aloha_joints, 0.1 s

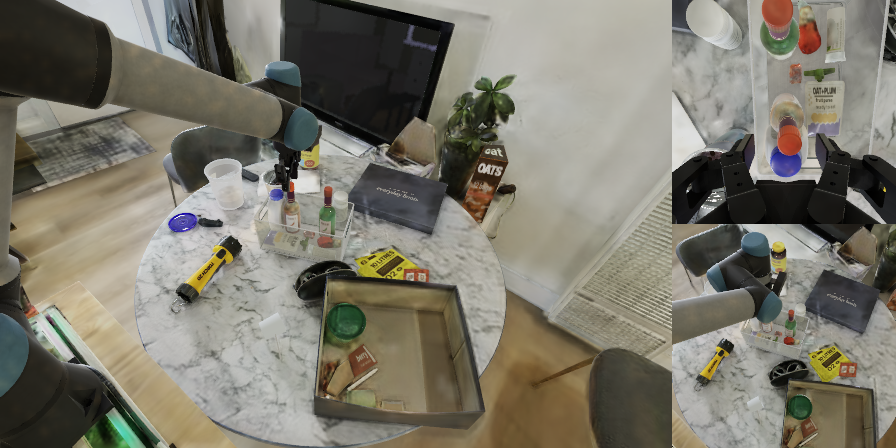R joints -186 -61 91 -120 -90 61, 660 61 192, 0 0 -100, -93 -38 0, 55. Camera 122 -470 729, 60 41 -68, 60 -80 4
[-3.254, -1.056, 1.581, -2.096, -1.568, 1.070, 0.65]

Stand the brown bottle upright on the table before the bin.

[-3.259, -1.031, 1.609, -2.145, -1.565, 1.067, 0.65]
